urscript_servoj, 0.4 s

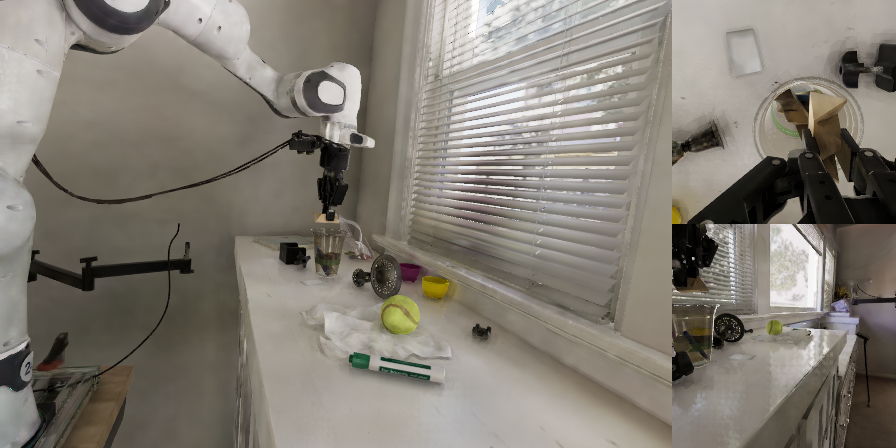R joints 34 13 -8 -96 4 108 18, 554 290 150, -2 3 -100, -14 99 4, 20. Camera 310 -578 246, 29 95 -13, 96 -28 9
servoj([0.5847, 0.2184, -0.1311, -1.6744, 0.0678, 1.8892, 0.3065])
rq_move(196)

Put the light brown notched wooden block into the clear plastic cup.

servoj([0.5847, 0.2460, -0.1361, -1.6088, 0.0324, 1.8541, 0.3321])
rq_move(255)
